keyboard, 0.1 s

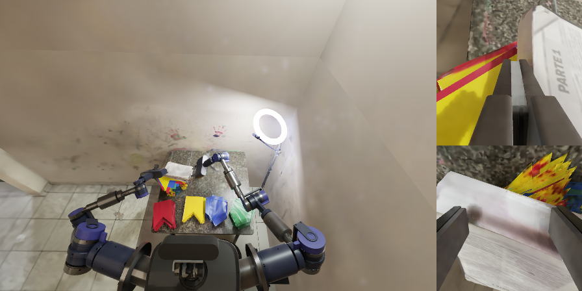R -172 1202 704, -57 81 11, -7 9 -99, 51. L -403 1181 716, 19 68 71, 97 -22 -4, 0. Camera 1356, 1 78 63, 100 -2 0

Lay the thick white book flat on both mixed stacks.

R> f1 s1 x1 L> f2 s1
